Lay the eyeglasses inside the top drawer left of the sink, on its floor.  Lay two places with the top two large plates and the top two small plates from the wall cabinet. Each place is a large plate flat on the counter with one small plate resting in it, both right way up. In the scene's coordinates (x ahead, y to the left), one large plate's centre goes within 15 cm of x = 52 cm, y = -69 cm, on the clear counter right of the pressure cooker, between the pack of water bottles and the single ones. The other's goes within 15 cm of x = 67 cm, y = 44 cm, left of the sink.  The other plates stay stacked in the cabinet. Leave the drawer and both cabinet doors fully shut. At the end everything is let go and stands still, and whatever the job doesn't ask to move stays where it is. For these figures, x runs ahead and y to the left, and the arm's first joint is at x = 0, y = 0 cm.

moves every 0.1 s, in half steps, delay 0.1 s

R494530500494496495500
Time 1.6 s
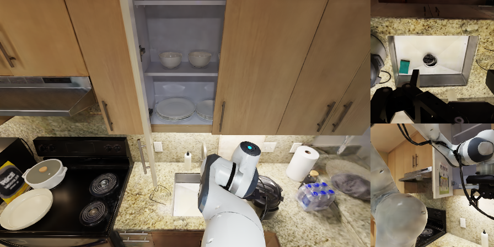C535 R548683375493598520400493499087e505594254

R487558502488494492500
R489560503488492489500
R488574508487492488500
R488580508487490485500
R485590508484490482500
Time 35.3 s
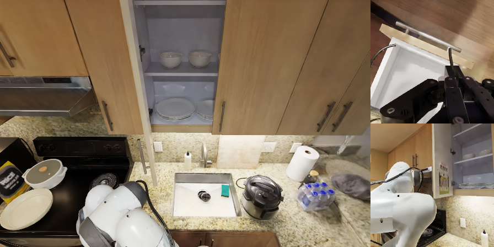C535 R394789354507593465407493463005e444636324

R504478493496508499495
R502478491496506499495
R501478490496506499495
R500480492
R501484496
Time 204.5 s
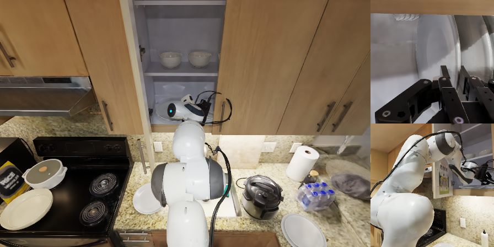C535 R537640493561540568474592470018e502606332

R518508530
R514504523503500500482
R511502521503500500482
R511502518503500500485
R511504518501500499493
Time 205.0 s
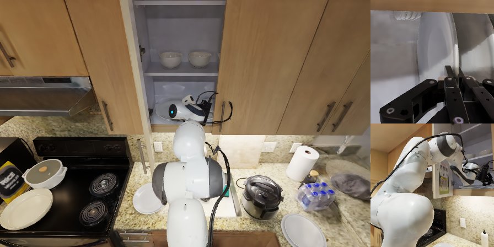C535 R538641495562538569475592471006e502607334

R511502518501500499493
R511502518501500499493
R511502518
R511502518
R511502518
R511502518
R490494507505494494493
R470484494508488491493
R444478481511476488493
R419470467512466490493
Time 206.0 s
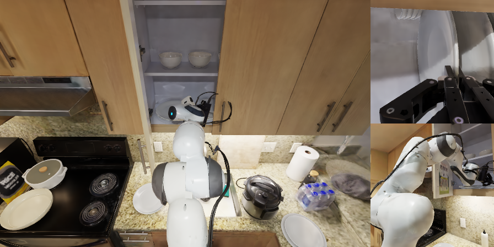C535 R537641495561534572479594473006e501606332

R413468458511464491493
R411472443508464494493
R414478432505464494493
R426484427504470496493
R431486418504470496493
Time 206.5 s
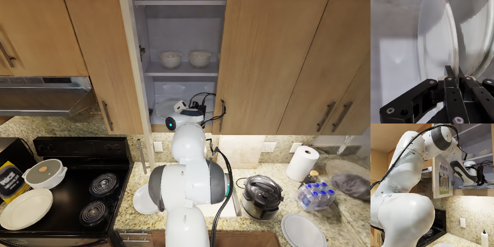C535 R520637490543526587492597476006e501601324

R435486411504472496493
R434484407506470497493
R439484398506474497493
R447482392507476498493
R450482389508478500493
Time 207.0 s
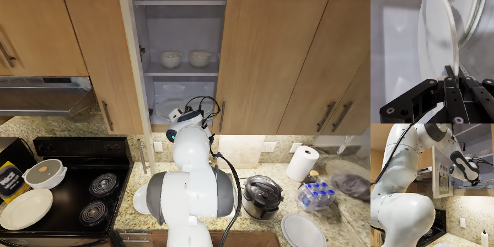C535 R509638477526522594500597477006e503595312

R462480411507486501493
R469480409509490502493
R472480404509490502493
R473482394509490502493
R478480412509494502493
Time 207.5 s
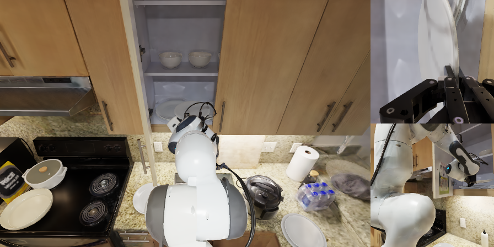C535 R506639464517522596502597478006e506591300

R483480409510496504493
R490482404510496504493
R494486397510496504493
R495482417510498504493
R500484414512500505493
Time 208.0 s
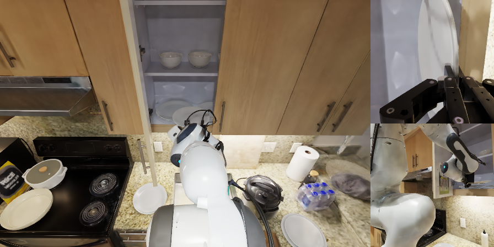C535 R505641449513523597500597477006e509589287

R507488412512502505493
R516496403510502507493
R512490422512502505493
R518492421512504505493
R522496420510504507493
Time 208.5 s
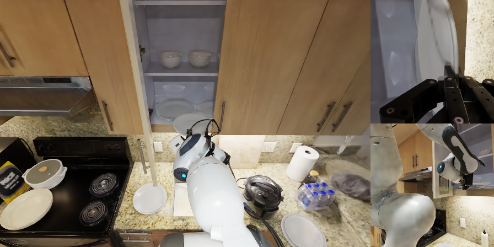C535 R507645434511524596496597476006e514590273

R526506415509504508493
R521498433509504505493e542524419
R525502434509506505493e545528419
R524504438509504505493
R523506440507504504493
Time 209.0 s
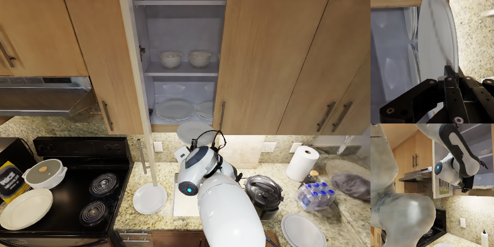C535 R513652422511527596488596474006e519593262

R520502445509504502493
R512492460508502500493
R510488468510502498493e537528450
R512486475510502498493e538526456
R510486480508502497493
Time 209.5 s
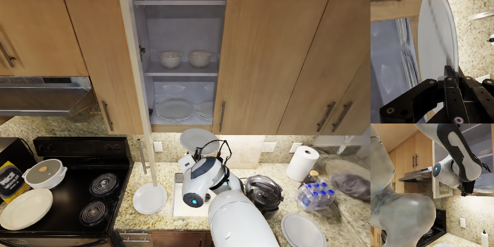C535 R516657414512529595484595473006e523596256

R509484481508502497493
R506480484510502495493
R505480486510502495493e534524466
R507480487510502495493e535524467
R507480487510502495493
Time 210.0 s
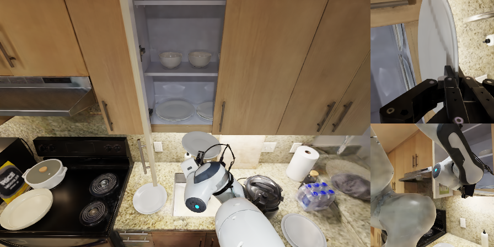C535 R518660411512530595482594472006e526598253

R502478491510502495493
R500474494510502495493
R499470499508500494493
R499468501510500493493
R499468501510500493493
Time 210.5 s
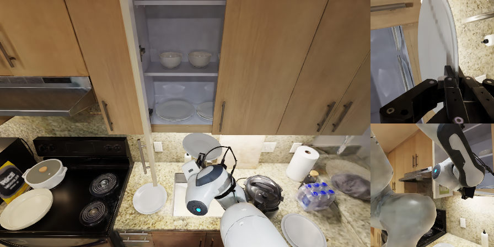C535 R519661410512530595482594472006e528599251

R497470503508500494493
R497474500507502495493
R499482499506502497493
R501492499
hold
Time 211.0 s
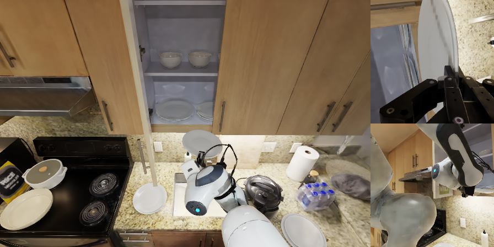C535 R519657410513526596484596476006e529600250

hold
hold
hold
hold
hold
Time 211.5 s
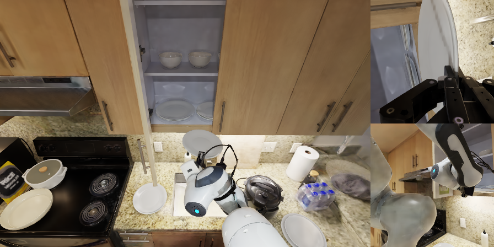C535 R519657410513526596484596476006e530600250

R496512504499500501493e498494511
R485538513494500503493e497484533
R468578523488502508493e494472565
R450626533481502509493e485456605
R435670535475504512493e471446644
R426706533472504510493e447442676
R425726526471506506493e419448697
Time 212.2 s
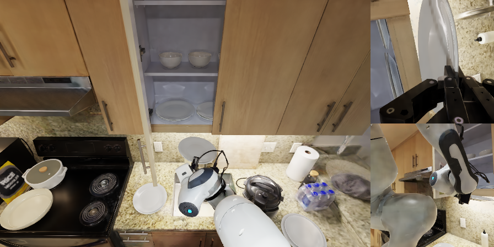C535 R511673412512534593481593469006e528596261

R431734513472506501493e392460707
R442730501477506495493e364476704
R456718492483506492493e341496691
R470696486490502488493e325516670
R484672482495500487493e321534645
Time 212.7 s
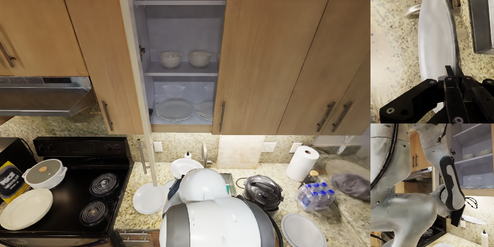C535 R497716411517547587482588456006e509591294

R491644483498496487493e327546618
R497616486502494489493e342552589
R504584496504494490493e367550562
R510556501505496494493e403540544
R513534507e440528527
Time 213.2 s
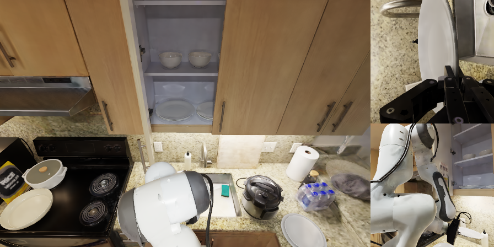C535 R494735406518546587490589455006e487596310

R515518511
R513510509
R513506507
R513508504
R513508504
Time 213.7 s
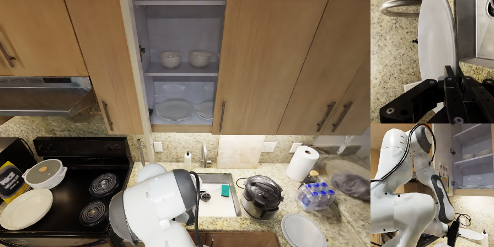C535 R494737407518544588492590457006e481598312

R513508501
R510506501
R507504501
R503502503
hold
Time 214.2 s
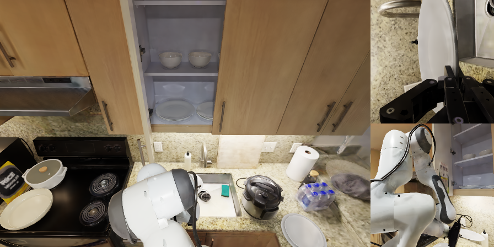C535 R496738407518544588490590457006e480599313

hold
hold
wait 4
R479516505497502500493
R458530513494504500493
R439546522494508500493
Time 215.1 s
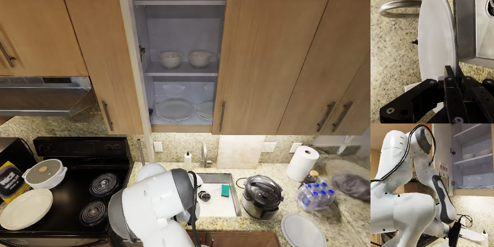C535 R495739408518545588490589456006e478601314

R426558527493508499493
R425564529494508497493
R425570529496508496493
R426570527497508494493
R425572526497506494493
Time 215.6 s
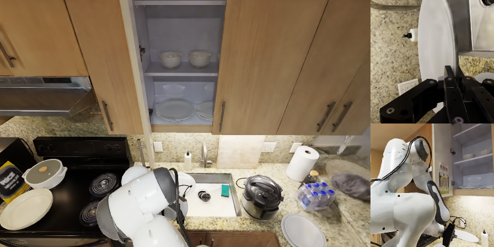C535 R482746413521547586487588455006e468607317

R422572526497504494493
R420570525500504494493
R423568525500504494493
R423570522500502494493
R423570522501500493493
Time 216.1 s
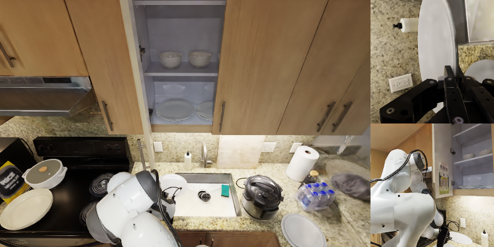C535 R468757418523547586485588456006e456618322

R424570520501500493493
R426572519501500493493
R424572517501500493493
R424572517502500491493
R427572517504498493493
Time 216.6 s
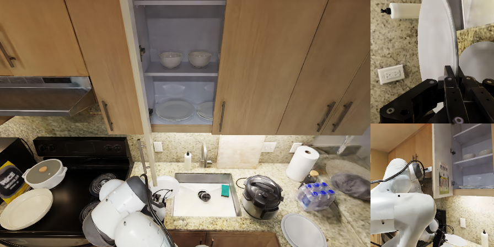C535 R454769422523546586486589457006e448631325

R427574517505498491493
R430574517507498493493
R433576517507498493493
R434578516507498493493
R437580515507498493493
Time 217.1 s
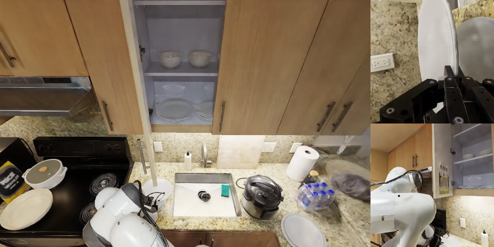C535 R439782426521544588487590458006e441646327

R443584515505498491493
R447590514505498491493
R454590512504498493493
R466590510503500494493
R478588507
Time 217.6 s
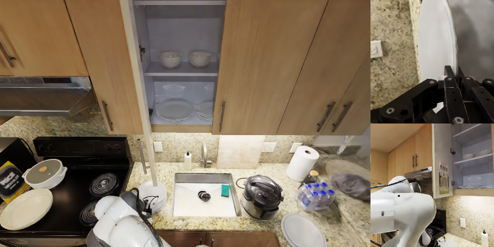C535 R428796429519541589489591460006e439661329

R490568505
R497550500500502494493
R500532497500502494493
R501524496500502494493
R502524491500502494493
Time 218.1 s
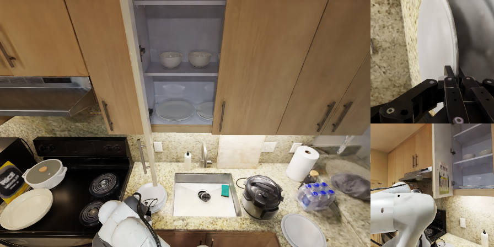C535 R427804431518541589489591461006e439671330

R505526488498502493493
R505526486498504493493
R506524484497504494493
R507512487487504496514
R508502488476504500511
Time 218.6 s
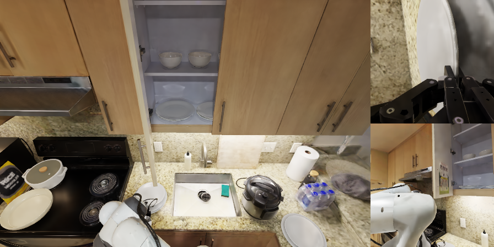C535 R426805431518540590490592461006e440671332

R508504488469504501517
R508506483463502504508
R509510478462502503506
R507514471462500503500
R504514466472500501500
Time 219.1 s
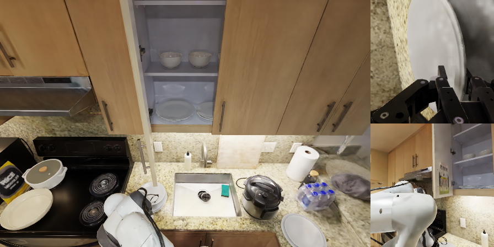C535 R427805433517553583487584448024e443667335

R503512464482500499500
R498512458489500498500
R496512451490500496500
R496512445490500496500
R497510441491500495500
